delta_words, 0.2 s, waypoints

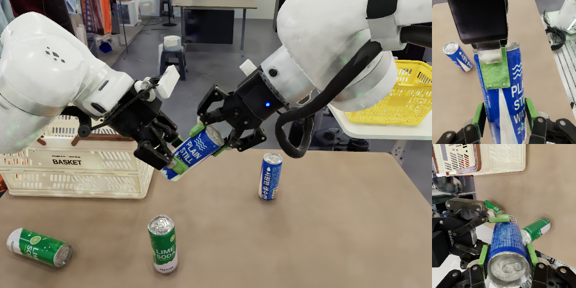R -13 324 479, -71 71 1, 71 71 -1, 54. L -56 366 478, 71 70 -1, -2 0 -100, 60. Camera 609, 1 57 82, 100 -2 0

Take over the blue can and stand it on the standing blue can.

R right 10 up 6 away 5 tipaway 0 close 40 L left 40 up 15 near 1 tipleft 1 open 28
